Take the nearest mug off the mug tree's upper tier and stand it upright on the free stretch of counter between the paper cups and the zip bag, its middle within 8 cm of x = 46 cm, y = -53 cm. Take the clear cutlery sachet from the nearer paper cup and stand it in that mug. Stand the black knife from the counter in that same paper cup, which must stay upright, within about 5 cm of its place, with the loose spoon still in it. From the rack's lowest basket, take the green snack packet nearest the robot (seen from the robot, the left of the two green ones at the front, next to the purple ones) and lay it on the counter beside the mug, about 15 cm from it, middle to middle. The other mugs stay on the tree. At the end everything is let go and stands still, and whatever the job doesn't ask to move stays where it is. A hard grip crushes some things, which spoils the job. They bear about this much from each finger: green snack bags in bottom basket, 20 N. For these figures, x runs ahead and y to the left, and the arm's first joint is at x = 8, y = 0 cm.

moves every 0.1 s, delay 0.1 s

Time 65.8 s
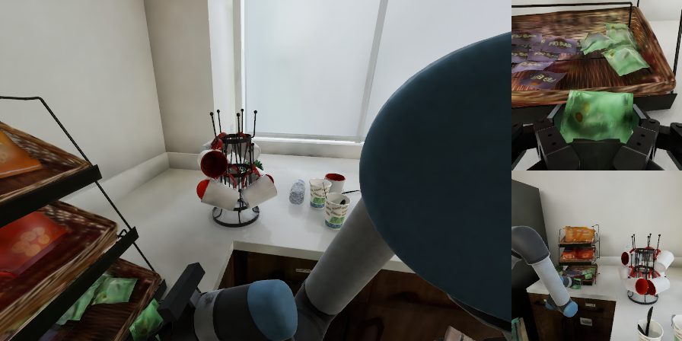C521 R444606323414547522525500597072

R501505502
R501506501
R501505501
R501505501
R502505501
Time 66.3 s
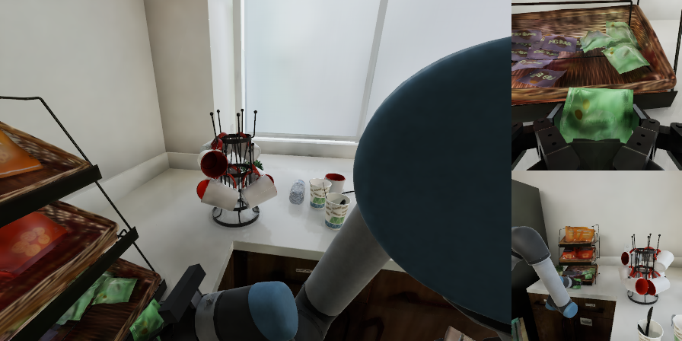C521 R444607323414547522525500597072

R502506501
R502505501
R501505501
R501506501
R501506501
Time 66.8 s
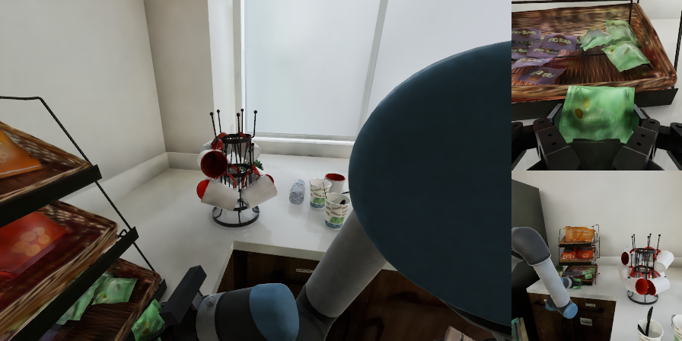C521 R444608323414547522525500597072

R501505501
R502505501
R502506501
R502506501
R501506501
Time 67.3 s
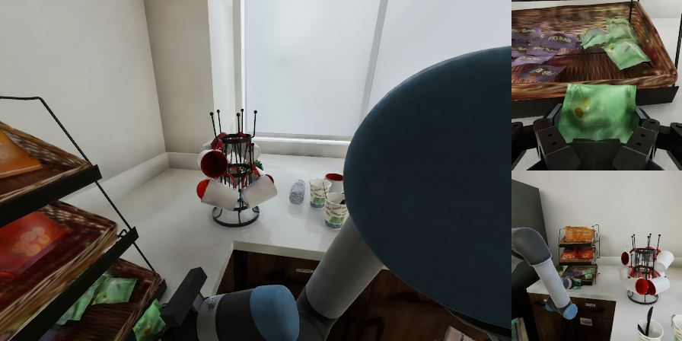C521 R444609323414547522525500597072

R501506501
R501506501
R502506501
R502505502
R502505502
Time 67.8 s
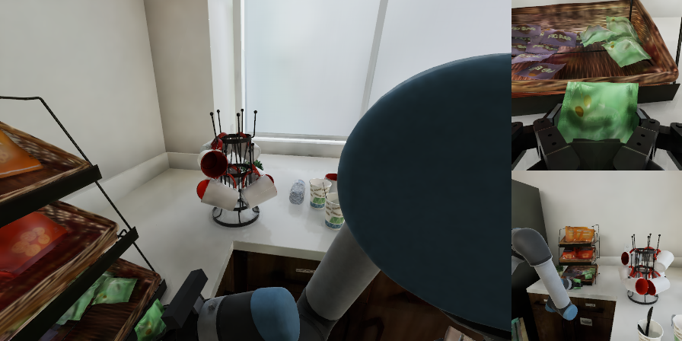C521 R445610323414547522525500597072

R502506502
R502506501
R501506501
R501506501
R502506501
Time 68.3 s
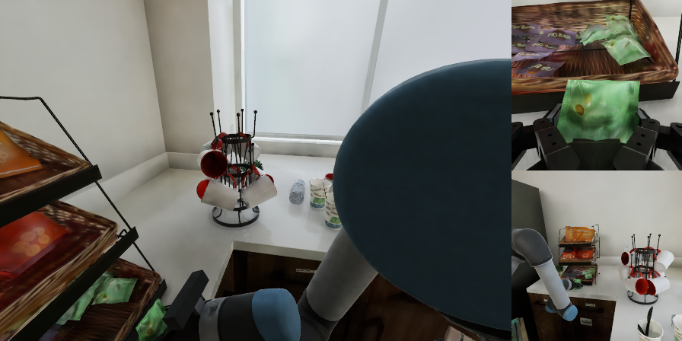C521 R445611323414547522525500597072

R502507501
R502507501
R501506501
R501505501
R501505501
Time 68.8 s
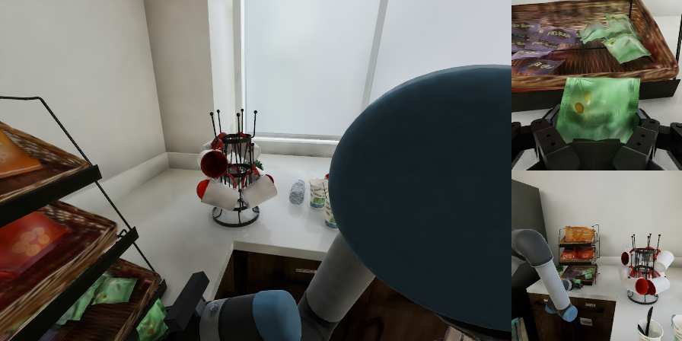C521 R445611323414546522525500597072

R501504501
R501504501
R501504501
R501503501
R501503501
R500502501
hold
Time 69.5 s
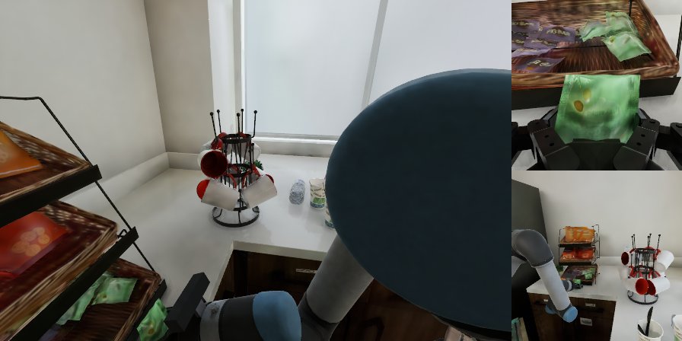C521 R445612323414547522525500597072

hold
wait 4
R501490500
R502480500
R506472501498502495500
R509466503497504491500
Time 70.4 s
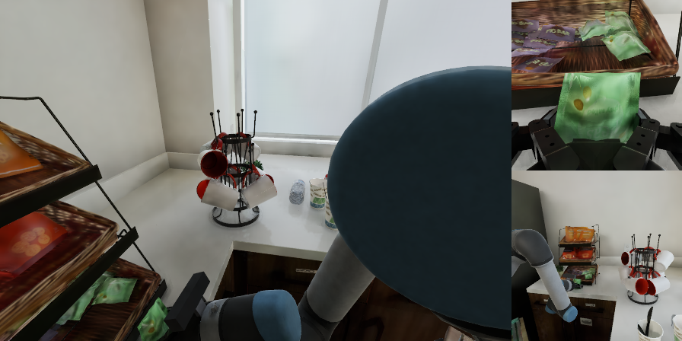C521 R446611323415548522526501597072

R513464505494506485500
R516463507492509480500
R518463508490510477500
R520463508489511475500
R521463508489511474500
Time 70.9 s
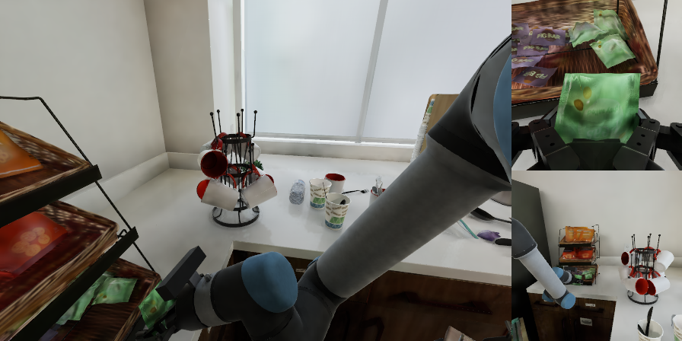C521 R449602326425562524533503594072

R521462508489511474500
R521462508489512473500
R521461508489512473500
R521461508488512473500
R521460508488512473500
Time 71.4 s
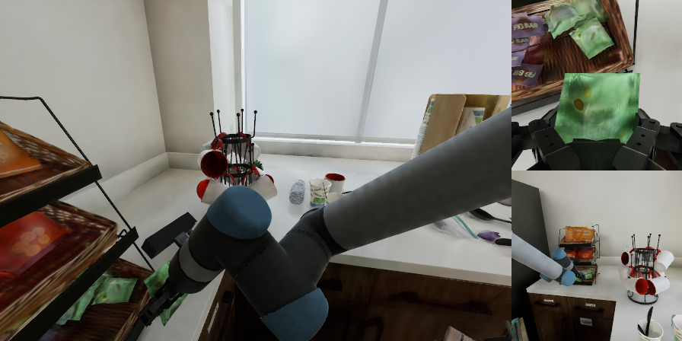C521 R456592329452585522546503589072

R521460508488512473500
R521460508489512473500
R516468505492509480500
R511476502495506487500
R506483500497503493500
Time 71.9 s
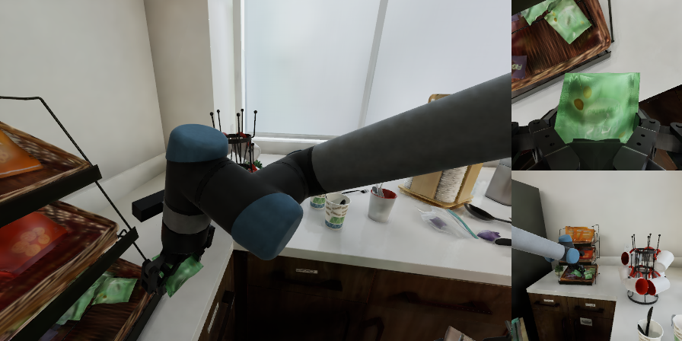C521 R461583332476596516556500583072

R503489499499501497500
R501492498
R500493499
R499495499
R499496499
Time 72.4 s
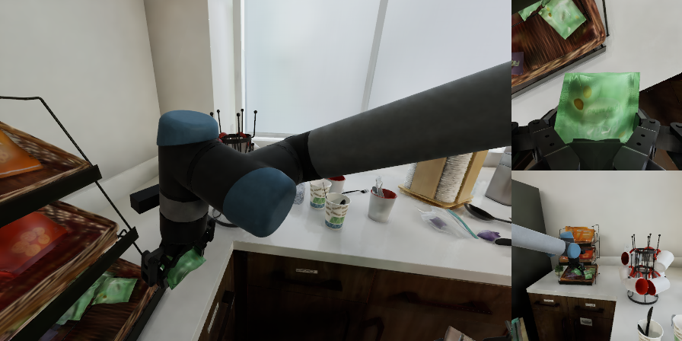C521 R463580332481597514557499582072

R499498499
hold
hold
hold
hold
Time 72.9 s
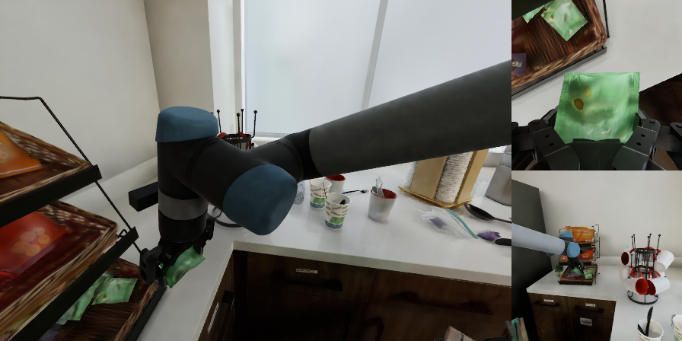C521 R462580332481597514557499582072

hold
R501502500
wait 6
R503500505499502500500
R511500518499506500500
R524499537498512499500
R542498560497519499500
R563497583496527498500
R586496601495535498500
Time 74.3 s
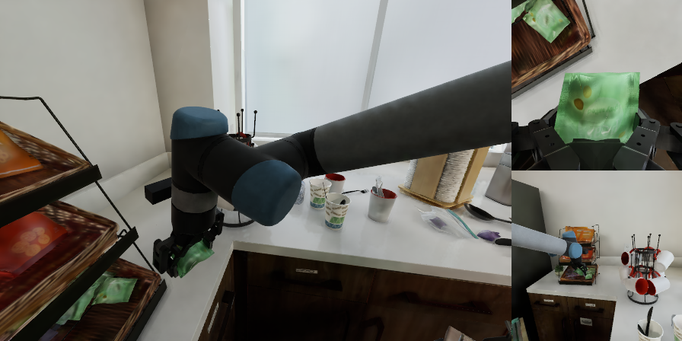C521 R468580339482597514564500577072

R573496583496529499500
R590495590496534499500
R609495594495539499500
R591495575496532499500
R613495581495538499500
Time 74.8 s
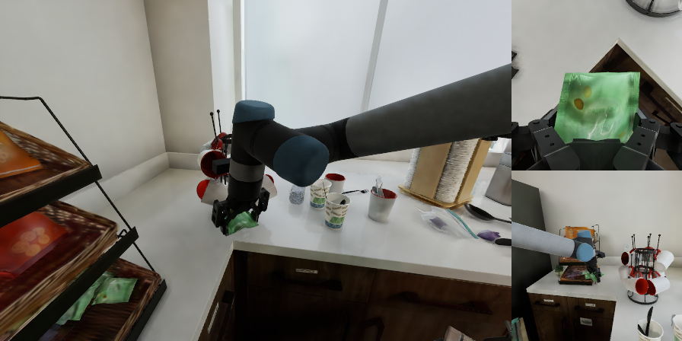C521 R496579370490598515588502547072

R586496557496529499500
R611495563495536499500
R635494564494542499500
R614495551495535499500
R635494549495541500500
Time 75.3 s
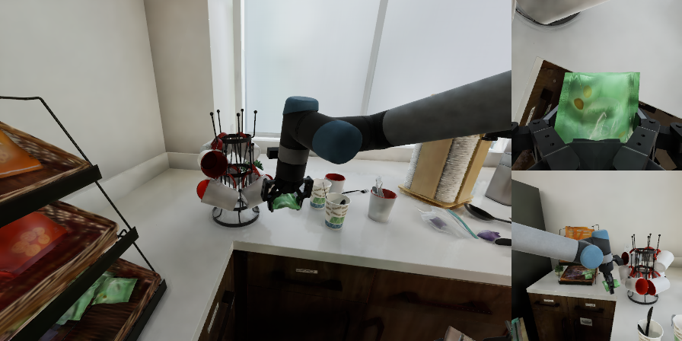C521 R530578389496599512599503512072

R601495532496531500500
R621495529495537500500
R637495523495542500500
R613496517496534500500
R625495510495538500500
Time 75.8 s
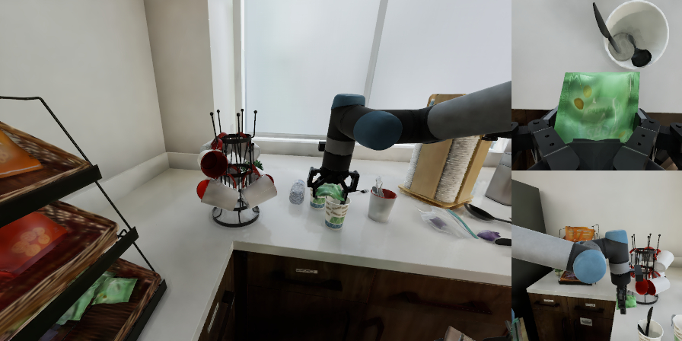C521 R566577399499600508596503473072

R629495502495539501500
R602495498496531501500
R605495492496533501500
R600495487496532501500
R596496483496531501500
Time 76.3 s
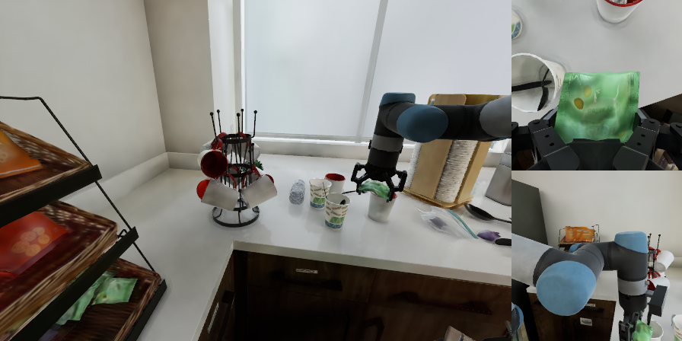C521 R599576399500600503581501442072

R584496482496528501500
R564497484497521501500
R542497488498514500500
R524498493499508500500
R513498496500504500500
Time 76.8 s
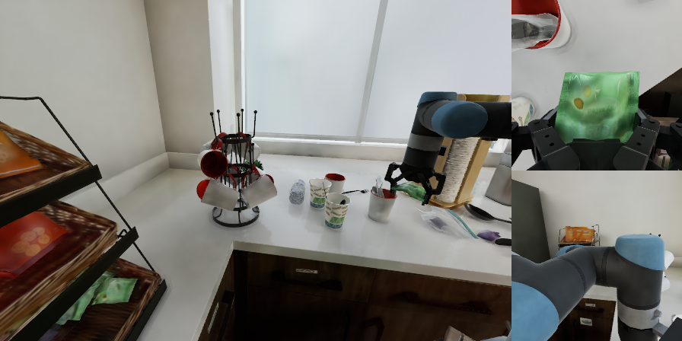C521 R619575394500600500566500425072

R506499498
R503499498
R502499499
hold
hold
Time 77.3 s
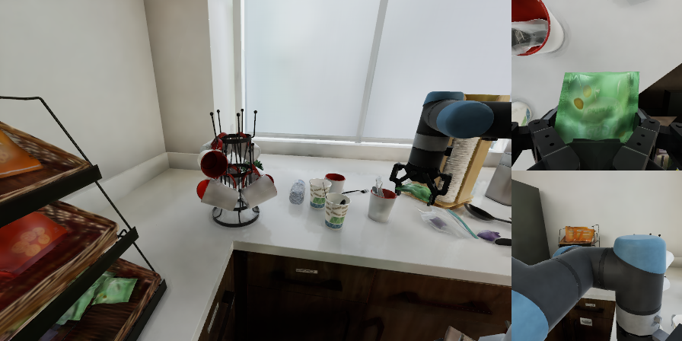C521 R621575394500600500564500423072

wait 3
R500509502
R501532505
R502563507
R502593506
R500611502
R498612496
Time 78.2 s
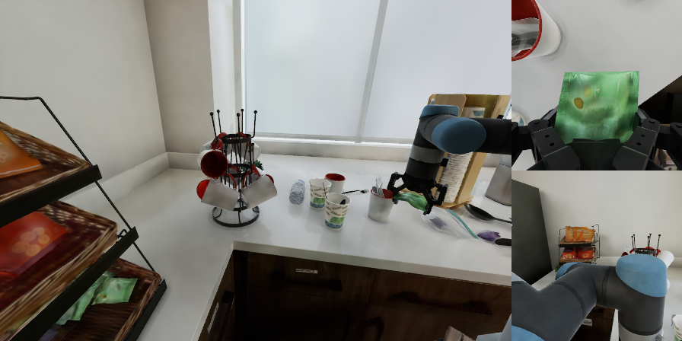C521 R622587395500600501564500423072

R496594493
R496566493
R497540494
R498522496
R498512498
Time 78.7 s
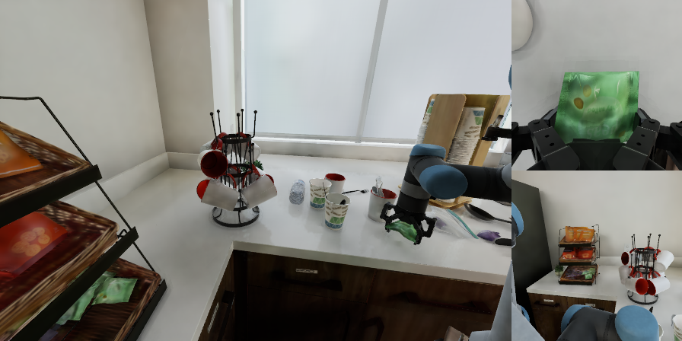C521 R622611394500600501564501423072

R499507499
R499505499
R499503499
R499502499
hold
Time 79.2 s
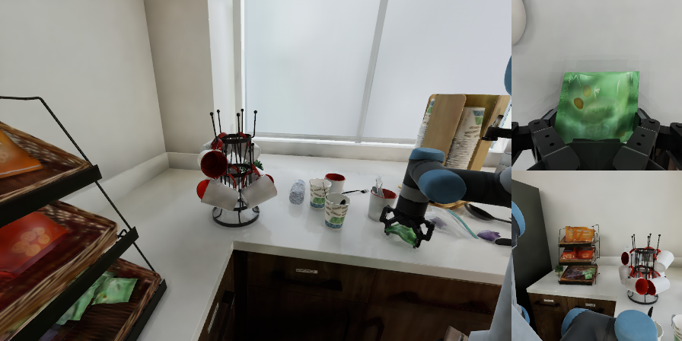C521 R622614394500600500564500423072

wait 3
R500500501
R500501501
R500502501
R500503501
R500503501
R500504500
R500504500
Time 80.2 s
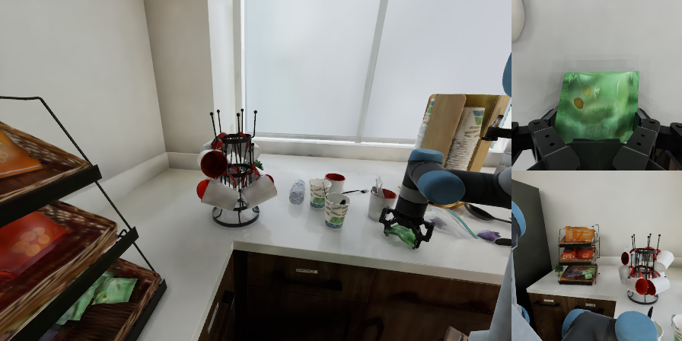C521 R621614394500600500564500423072

R500504500
R500504500
R500504500
R500504500
R500504500
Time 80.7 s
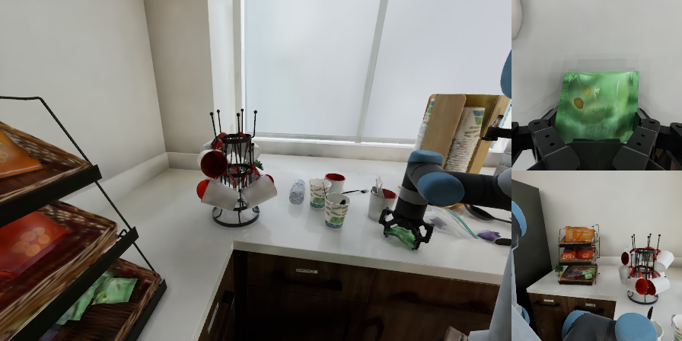C521 R621616394500600500564500423072

R500505500
R500500500
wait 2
R501498500
R501497500
R501496501
R502496501
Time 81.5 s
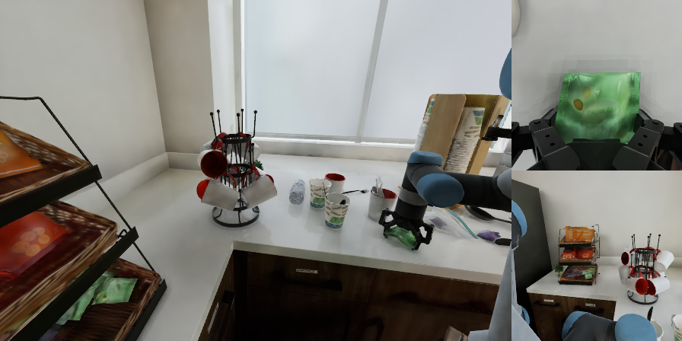C521 R621616393500600500564500423072

R502496501
R502497501
R502497501
R502497501
R502498501
R502498501
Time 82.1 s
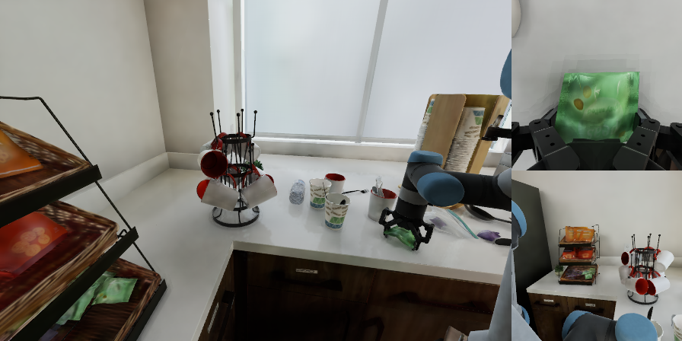C521 R621616393500600500564500423072

R501499501
hold
hold
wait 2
R500500500500500500513
R500500500500500500513
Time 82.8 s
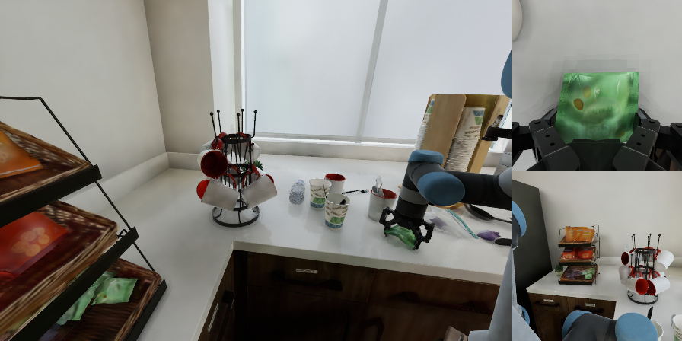C521 R622615394500600500564500423072

R500500500500500500513
R500500500500500500513
R501489501500500500505
R502477502
R502465501
